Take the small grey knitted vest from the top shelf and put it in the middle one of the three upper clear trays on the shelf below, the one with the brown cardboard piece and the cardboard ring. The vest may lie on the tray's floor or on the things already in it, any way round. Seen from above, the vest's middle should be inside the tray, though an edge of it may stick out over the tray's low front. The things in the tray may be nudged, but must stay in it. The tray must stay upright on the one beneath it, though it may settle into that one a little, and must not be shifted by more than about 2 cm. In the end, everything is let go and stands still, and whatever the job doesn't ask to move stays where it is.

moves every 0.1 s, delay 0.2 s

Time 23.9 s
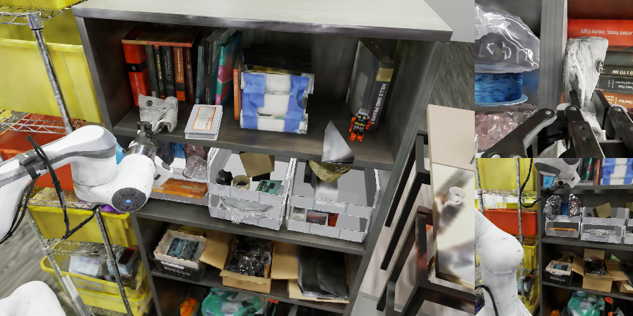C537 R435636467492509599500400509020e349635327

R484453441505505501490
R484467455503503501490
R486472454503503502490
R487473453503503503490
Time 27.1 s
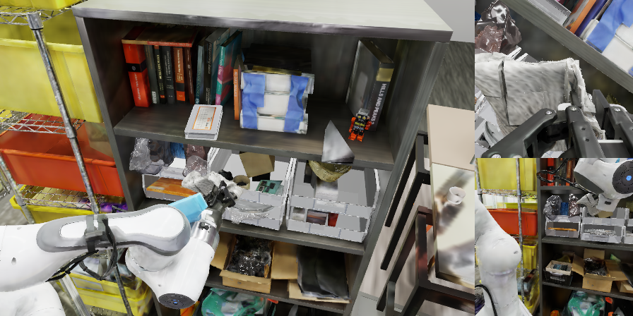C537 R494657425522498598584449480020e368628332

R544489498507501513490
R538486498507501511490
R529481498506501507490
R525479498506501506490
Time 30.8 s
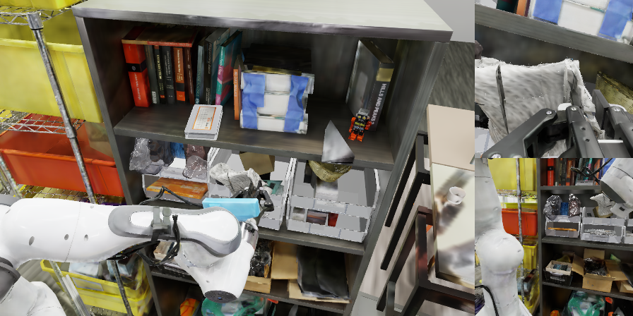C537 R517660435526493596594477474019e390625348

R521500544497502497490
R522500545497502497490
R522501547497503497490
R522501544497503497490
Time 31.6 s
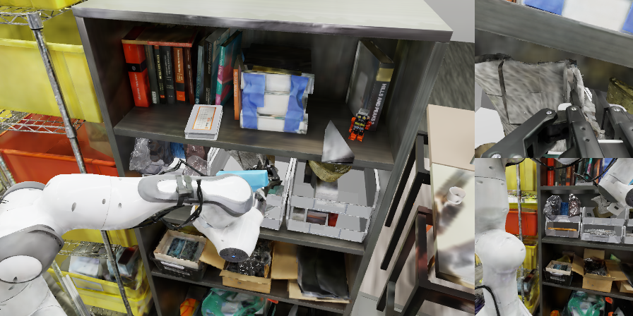C537 R525662460526496596594477473019e400627362

R515523524494502504490
R513528515493503506490
R510529511492502507490
R508521508494502505490
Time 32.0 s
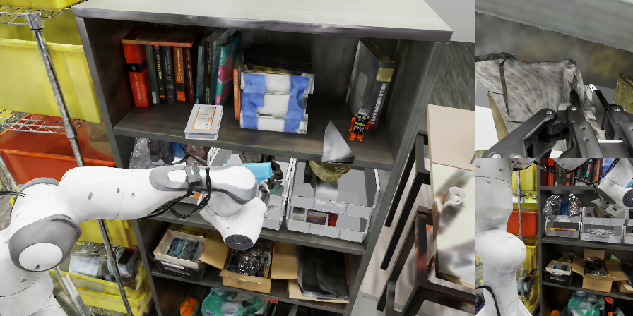C537 R528667467527500596594478474019e404629367

R505518507494501505490
R504517506494501504490
R504516506493500504490
R503515506493500504490
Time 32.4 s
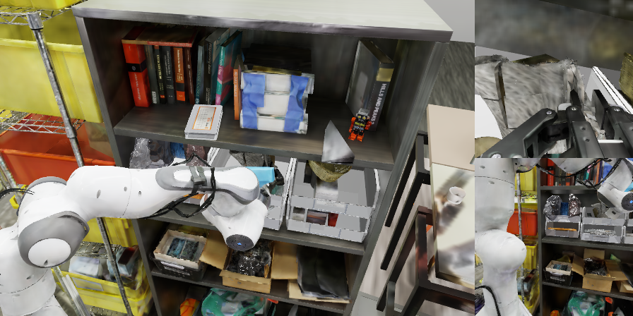C537 R529674468528505596595483473019e406630369

R503514506493500503490
R502513506494500503490
R502514506494500503490
R501515506494500503490
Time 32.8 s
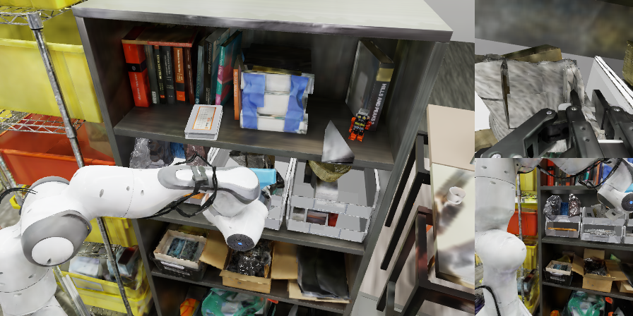C537 R529677469528508596595485473019e407630370

R501515506493500502490
R500514506494499501490
R499512506494499501490
R499511506494499501490
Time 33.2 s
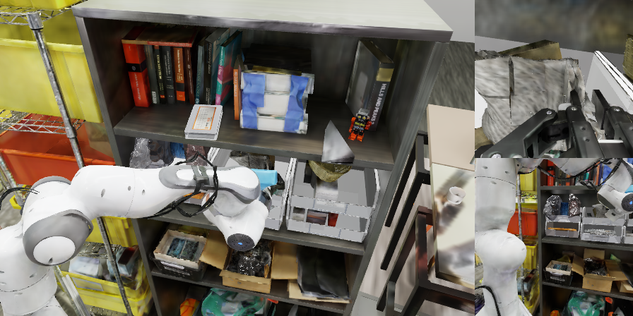C537 R530678469529509595595487473019e407631371

R499510506495499501490
R499510506495499500490
R499510506495499500490
R499509506495499500490
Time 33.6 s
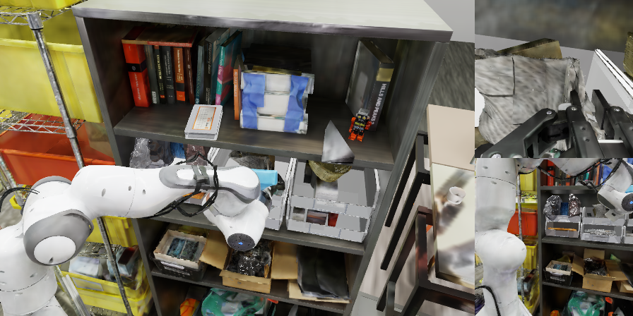C537 R530679469528510595595487473019e407631371

R499507505497499501490
R499504503
hold
hold
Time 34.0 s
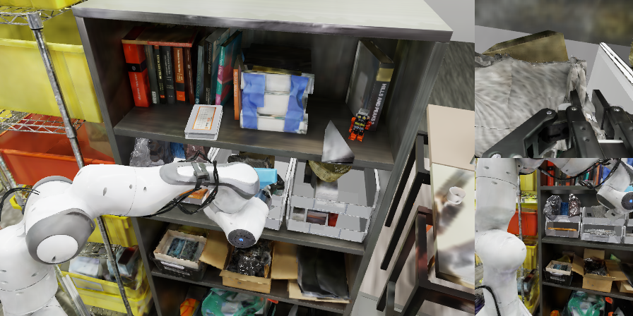C537 R530681471528514595596487474019e408631372

R500499498
R500499498
R500499498
R500499498
R500499498
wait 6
R499499500500500499540
R499499500500500499540
R498499500500500499540
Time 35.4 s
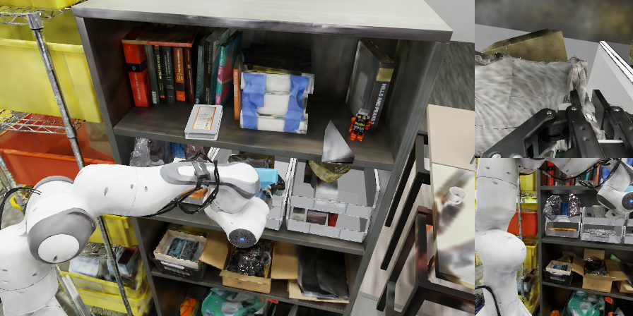C537 R530681470528515595596487474019e408631372

R499499500500500499534
R499498499500500499524
R499498499500500499515
R499498499500500499505
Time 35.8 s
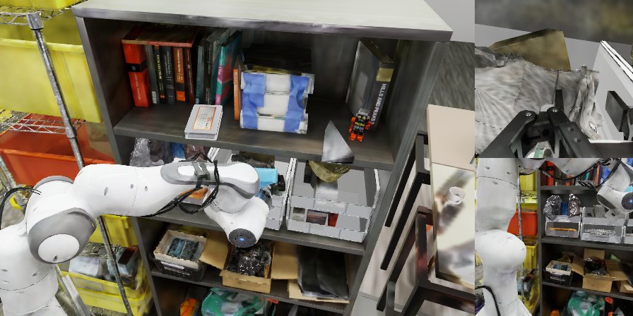C537 R530682470527515595596487474057e408631372

R499498499
R499498499
R499498499
R499498499
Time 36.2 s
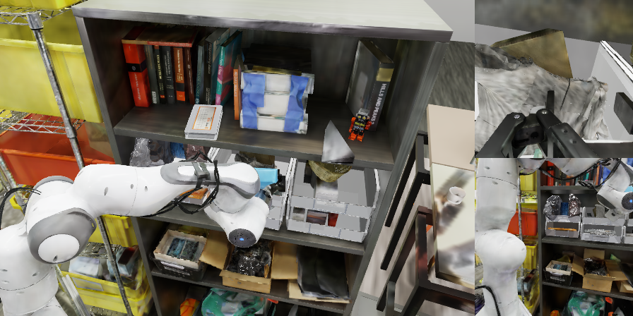C537 R530682470527515595596487474062e408631372

hold
hold
hold
R497500491
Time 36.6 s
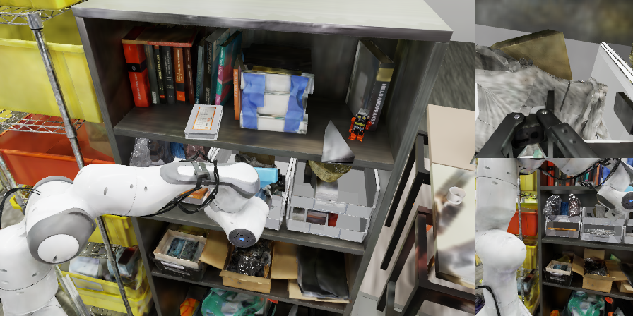C537 R530681470528514595596486474062e408631372

R495499483
R492496471
R488493462
R485491455
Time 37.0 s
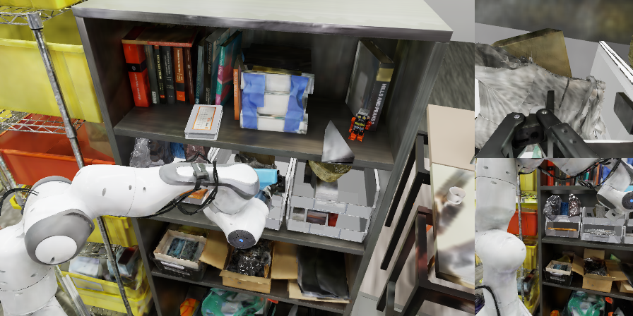C537 R529681467528515595596486474062e406630369

R482490452
R480488451500500502500
R479487452
R482488463499500503500
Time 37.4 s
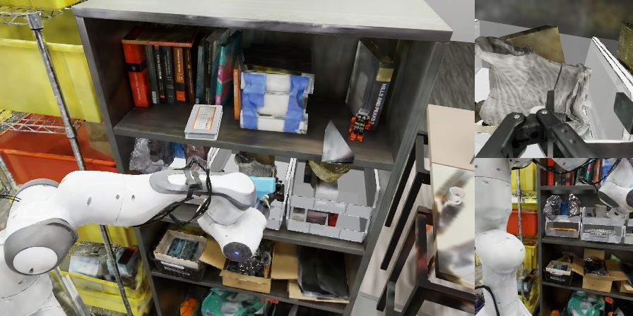C537 R526679454528516595595485474062e401628362

R483487466499500505500
R484488470498500506500
R487489472498500506500
R490490474498501506500
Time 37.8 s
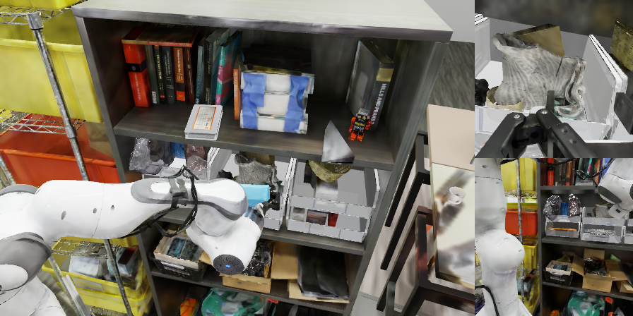C537 R521676443528519594596485475062e395625355

R494492480499501505500
R496494484499501505500
R497495486500501505500
R498496488500501505500
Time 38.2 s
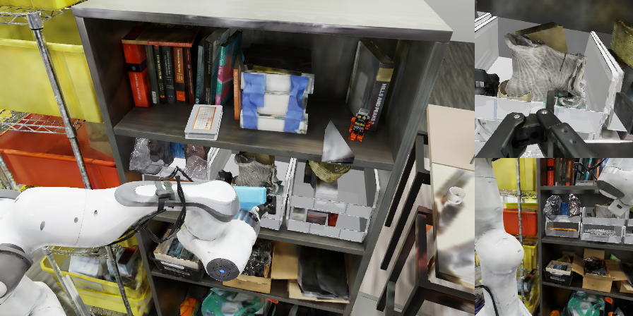C537 R518673437527521594596486475062e390625350

R499496488500501504500
R499495489500501504500
R499495489500501504500
R500494489500502505500
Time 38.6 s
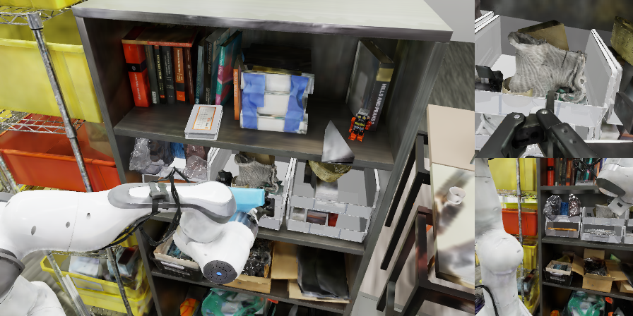C537 R517673434527523594596486476062e388625348

R501495491500502504500
R502496493500502504500
R503497496501501504500
R504499497501502504500
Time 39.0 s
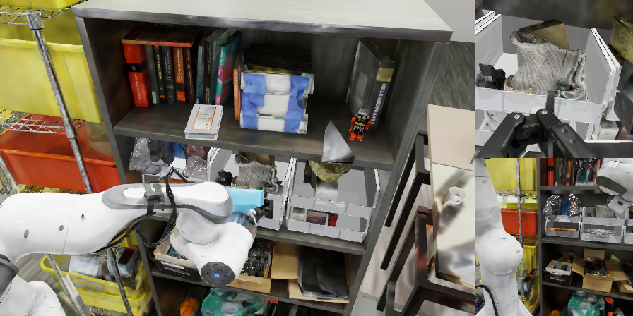C537 R516672432527524593596487476062e387624347

R504499498501502504500
R504499498501502503500
R504498498
R504498499
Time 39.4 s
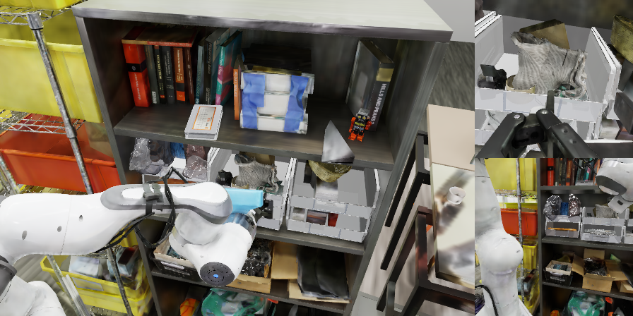C537 R516672431527524593596488475062e386624346

R503498500
R502498501
R502498502
R502498502
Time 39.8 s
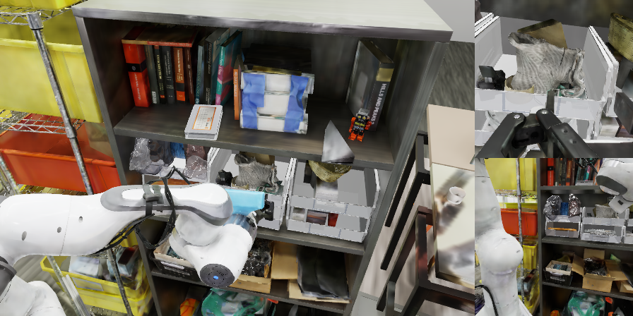C537 R516672430528524593596490474062e387625346

R502499502
R502499501
R502499500
hold
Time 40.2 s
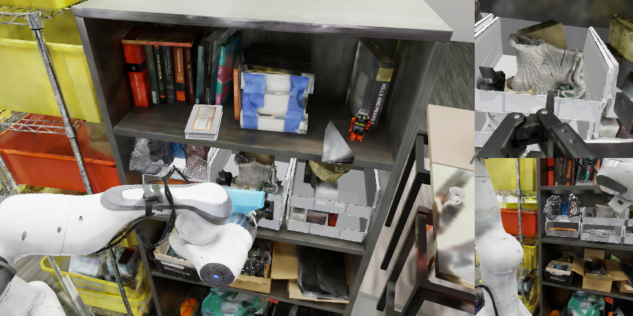C537 R516671431528524593596490474062e387625346

hold
hold
hold
hold
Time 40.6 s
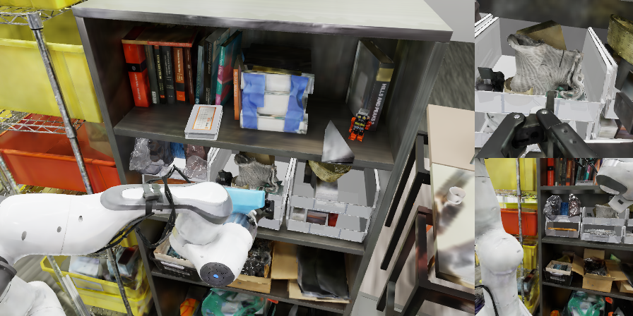C537 R517671431528524593596490474062e387625346

hold
hold
hold
hold
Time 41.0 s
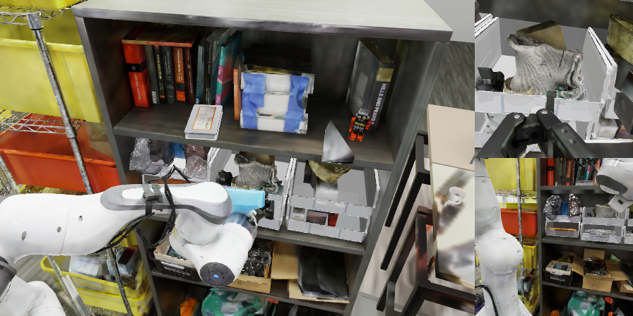C537 R517671431528524593596490474062e387625346

hold
hold
hold
hold
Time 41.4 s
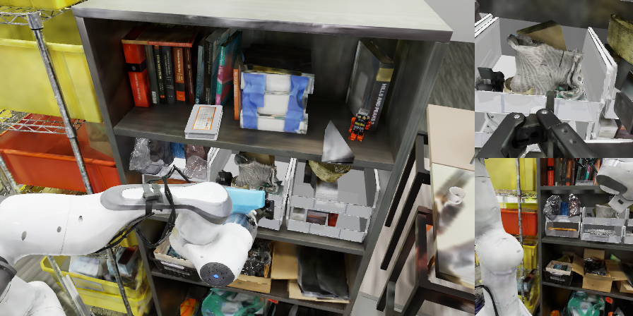C537 R517671431528524593596490474062e387625346

hold
hold
hold
hold
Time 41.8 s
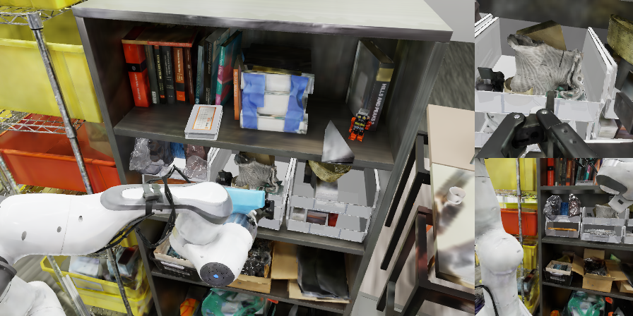C537 R517671431528524593596490474062e387625346

done
